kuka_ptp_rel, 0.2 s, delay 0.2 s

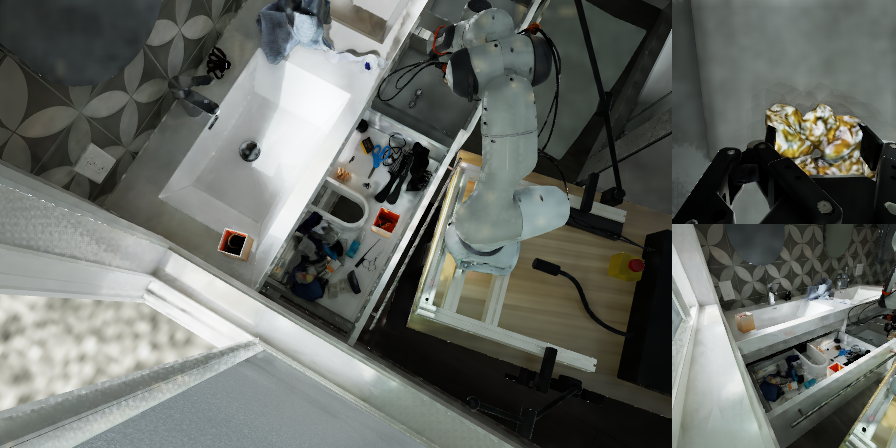R joints -60 57 -13 -97 17 145 19, 174 -589 -241, -8 10 -99, 98 -17 -9, 70. Camera 303 345 1194, 7 -20 -98, -94 -33 0

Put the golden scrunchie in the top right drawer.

PTP_REL {A1 0.03, A2 -0.06, A3 -0.01, A4 -0.02, A5 -0.01, A6 -0.03, A7 0.02}
GRIP(31.0)
